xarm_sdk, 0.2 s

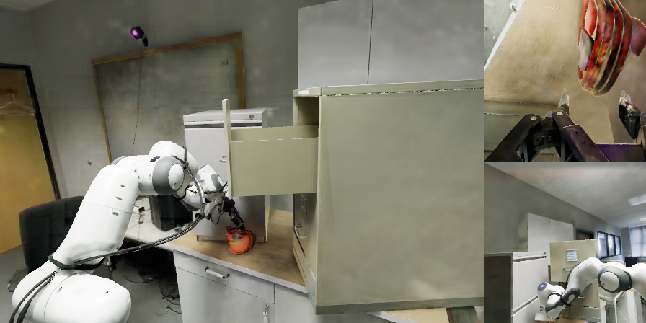R 760 84 156, 32 -38 -87, 77 64 1, 54. Camera -177 -554 752, 81 53 -24, 54 -84 -5
arm.set_servo_cartesian([760.4, 84.5, 156.0, 179.6, 29.9, 129.6])
arm.set_gripper_position(524)

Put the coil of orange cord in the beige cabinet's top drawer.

arm.set_servo_cartesian([752.6, 102.4, 142.4, 180.2, 22.0, 130.0])
arm.set_gripper_position(528)
